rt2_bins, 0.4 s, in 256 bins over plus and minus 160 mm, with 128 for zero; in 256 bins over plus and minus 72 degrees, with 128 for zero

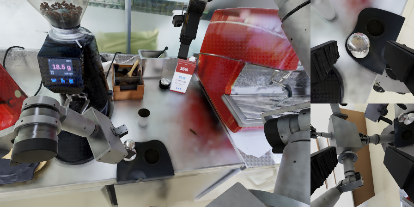R 510 -315 407, -68 58 -45, 35 -28 -89, 72. L 448 -110 110, 4 -50 -86, -100 -8 0, 71. Base. Head -30 48. Camera 210 -25 574, 57 -42 -71, -47 -87 14

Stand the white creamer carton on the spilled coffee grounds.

0 128 128 128 128 128 128 0 107 157 166 128 128 128 0 128 128 128 128 128
